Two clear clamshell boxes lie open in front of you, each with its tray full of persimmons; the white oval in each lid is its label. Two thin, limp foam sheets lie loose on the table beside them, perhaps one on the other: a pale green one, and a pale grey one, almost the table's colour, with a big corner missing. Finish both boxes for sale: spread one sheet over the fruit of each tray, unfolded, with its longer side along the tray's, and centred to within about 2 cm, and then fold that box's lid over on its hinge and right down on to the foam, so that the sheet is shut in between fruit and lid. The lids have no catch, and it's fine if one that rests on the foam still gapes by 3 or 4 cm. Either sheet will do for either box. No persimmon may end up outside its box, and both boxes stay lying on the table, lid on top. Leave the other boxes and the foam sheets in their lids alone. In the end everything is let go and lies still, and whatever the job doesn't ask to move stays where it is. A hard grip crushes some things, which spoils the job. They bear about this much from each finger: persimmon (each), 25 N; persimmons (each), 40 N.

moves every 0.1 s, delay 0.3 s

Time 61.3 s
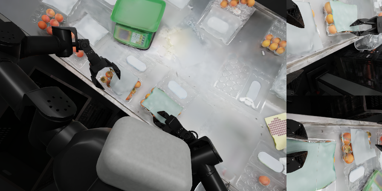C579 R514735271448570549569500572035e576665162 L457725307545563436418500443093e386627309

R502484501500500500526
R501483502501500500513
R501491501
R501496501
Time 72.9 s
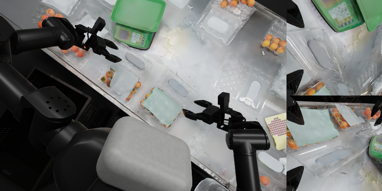C579 R554725283439567542577539550093e584660177 L467725353573567492526461412093e383621308

R492496489504495497500 L493497484504505499500
R491497489504495497500 L492497483504505499500
R491498488504495497500 L492497483504506499500
R490498488504495498500 L493498483504506500500
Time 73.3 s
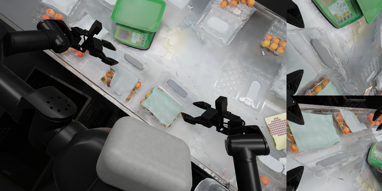C579 R551723279439567542575533557093e585658172 L464723349574567492520468407093e380617305

R490500488504495498500 L493499483504505500500
R490501488504495497500 L493500483504505499500
R490502487503495497500 L492501483503505499500
R490501488503495498500 L492501483503505499500
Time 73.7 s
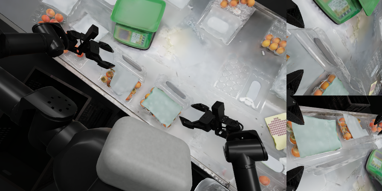C579 R548722275439567542572526564093e585656167 L460722344573567492513475404093e378614303

R490502488504495498500 L492502482504505499500
R490504488504495498500 L492503482504505499500
R489505487503495498500 L492503482503506499500
R490505487503495497500 L492504482503506499500
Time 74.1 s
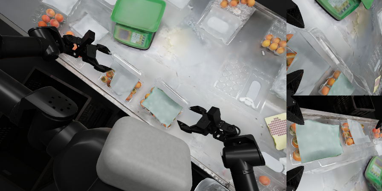C579 R545722271439567542569519570093e585654162 L456722340574567492507482402093e377612301

R493502492502497498500 L495502489502503500500
R492503492 L493503490
R490504490 L493504488
R488505488 L493505483
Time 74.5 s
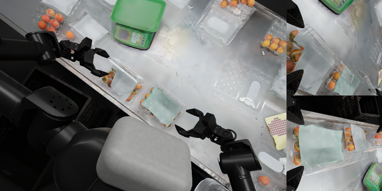C579 R542724267439567542565513575093e585652158 L454723335574567491499487401093e376611301

R489504490 L494504485
R490505490 L497501486
R489507490 L500499486
R489508489 L502498485
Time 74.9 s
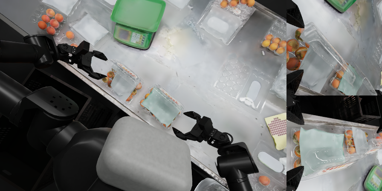C579 R539725263439567542565513575093e584651156 L450725332573567492500488401093e376610300

R490506491 L503498486
R491507491 L501503486
R491509491 L498507486
R490511490 L495510485
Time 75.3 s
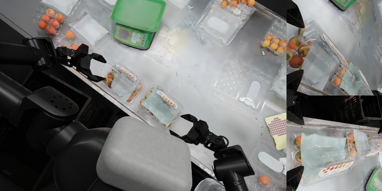C579 R536728260439567542565513575093e584651154 L449726329573568492500488401093e375609299

R492509491 L495509488
R493510492 L495510490
R494512493 L495512491
R494514492 L495513490
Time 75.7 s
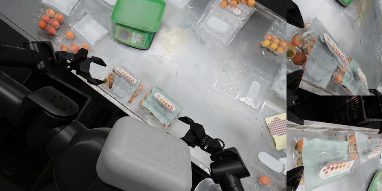C579 R533731257439567542565512575093e583651152 L448728325574567491500488401093e376610300

R495512493 L495511491
R500503492 L494502496
R505494491 L492494501
R508491491 L490491505
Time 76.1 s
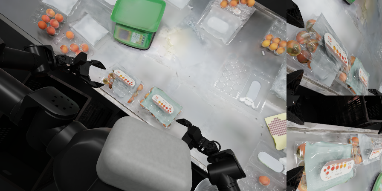C579 R531735254439567542565512575093e582652151 L446733322574567491500488401093e376613300

R509491493 L489491507
R507489494 L492488506
R505487495 L494486505
R504486496 L496485504
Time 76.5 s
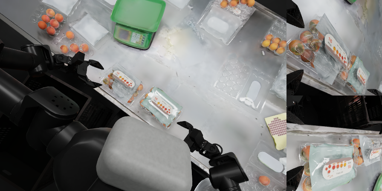C579 R533734251439567541565513575093e583649149 L443731322574567490499487401093e376612300

R504487495 L498485501
R504487495 L497485502
R504486495 L497485502
R504489497 L498488501
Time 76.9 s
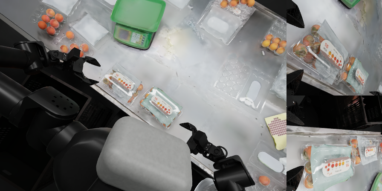C579 R535729249439567541565513575093e584644147 L440726325573568491499487401093e375608298

R502495499 L501493499
L502497497
L503498497
L503498497
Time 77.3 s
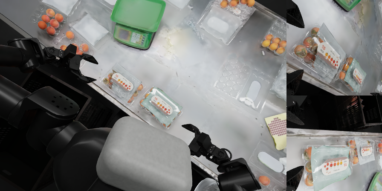C579 R536724248439567541565513575093e586639145 L438722326573568491500488401093e374604297

L503498497
L502498498
L501499499
hold
hold
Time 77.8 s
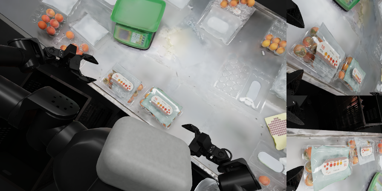C579 R536724248439567541565513575093e586639145 L438722326573567491499487401093e374604296

L514498494502505503485
L528496488504509506485
L535491489505510505487
L534492489505510505479
L535493488505511506484
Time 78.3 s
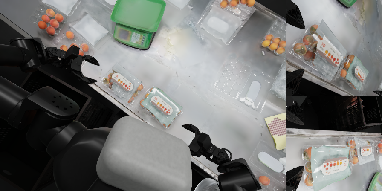C579 R536724248439567541565513575093e586639145 L441722324570570488495488401087e374603296

L535493488504510505488
L535495488505510505480
L536498487505511506483
L537497487504511505488
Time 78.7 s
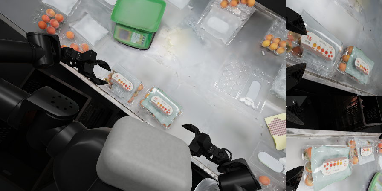C579 R536724248439567541565513575093e586639145 L454720319561578484482494402065e375601297

L536500487504511505480
L536503486505511505483
L537503486504511504488
L537505486504511505480
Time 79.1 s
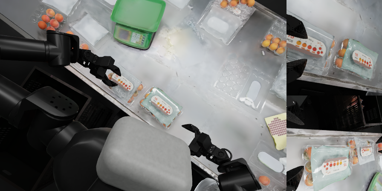C579 R536724248439567541565513575093e586639145 L466720314550585481469497405045e377606301

L536508487504511505484
L536506485503510504489
L524504490502506502500
L520503492502505501483
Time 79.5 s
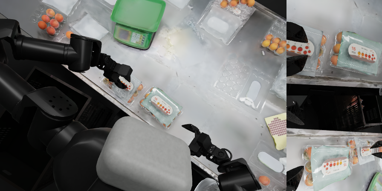C579 R536724248439567541565513575093e586639145 L478723309538590480455499411024e384619308

L516505494502505503484
L518505490501505502491
L514504493501504502500
L510504494501504502500
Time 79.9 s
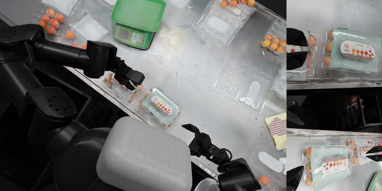C579 R536724248439567541565513575093e586639145 L487726306531593481447500415005e392631313

L509503497501503501500
L506503497501502501500
L505504499
L505504498500501502500
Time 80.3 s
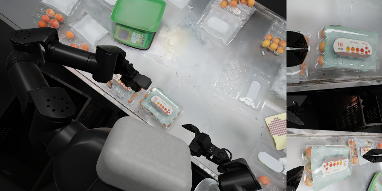C579 R536724248439567541565513575093e586639145 L492727303528594481441500419000e399638316

L504503499
L505503501501501501500
L503503501
L501503501
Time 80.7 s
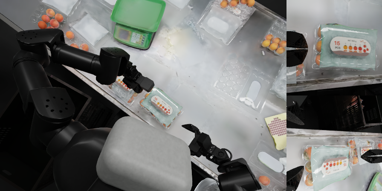C579 R536724248439567541565513575093e586639145 L494727302526595480440500420000e402640317

L500502502
L500502502
L500502502
L500502502
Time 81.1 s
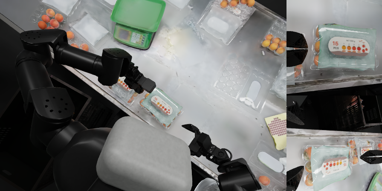C579 R536724248439567541565513575093e586639145 L496728301525595481439500421000e404641317

L500502502
hold
hold
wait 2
L499511500
